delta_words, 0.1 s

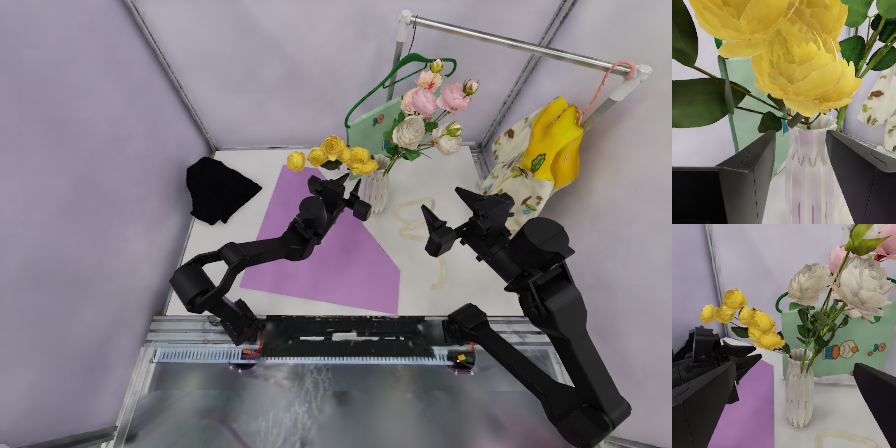R 206 464 313, -48 11 87, 87 1 49, 86. L 27 588 473, 54 -6 84, 84 2 -54, 35. Camera 855, -3 87 49, 100 3 0

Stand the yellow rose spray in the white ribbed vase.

R left 1 down 2 away 2 tipnear 1 L left 29 down 8 near 29 tipaway 0 close 1
